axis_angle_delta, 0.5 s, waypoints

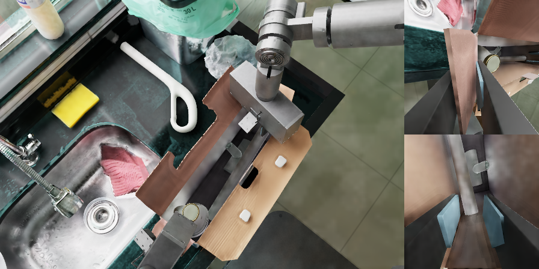R 448 -217 178, -8 -4 -100, 98 -16 -7, 29. L 429 84 215, 16 -46 -87, 7 -88 47, 12. Camera 357 86 940, 21 -25 -94, -76 -65 0

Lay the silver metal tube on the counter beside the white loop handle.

right position: 0.0 -0.8 0.1; rotation: -0.01 0.25 0.97 5.8; gripper: 2.9
left gripper: 0.9
